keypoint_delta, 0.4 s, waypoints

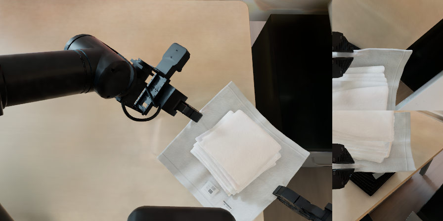R 284 737 3, -42 78 46, 59 62 -52, 9. L 79 748 208, 54 84 -8, 60 -45 -67, 9. Camera 962, 0 96 28, 100 0 0

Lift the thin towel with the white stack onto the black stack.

R507510486512505502500494510 L521511504492504499504496488
